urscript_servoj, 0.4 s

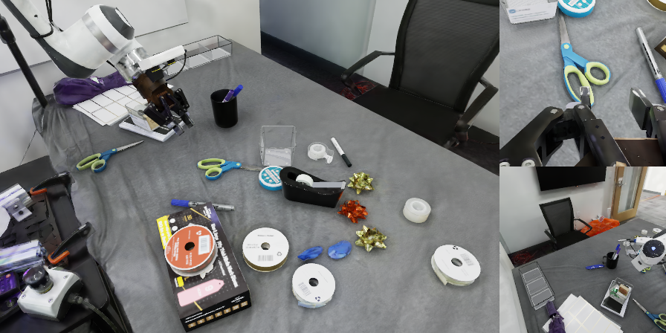R joints 17 18 -5 -135 -69 135 -53, 512 -15 131, 23 -64 -74, -86 -49 15, 43. Camera 264 -724 629, 40 63 -67, 82 -57 -6
servoj([0.2903, 0.3184, -0.0791, -2.3541, -1.2061, 2.3595, -0.9201])
rq_move(129)

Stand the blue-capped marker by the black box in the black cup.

servoj([0.0389, 0.1195, -0.2518, -2.6834, -1.4060, 2.8427, -1.2052])
rq_move(125)
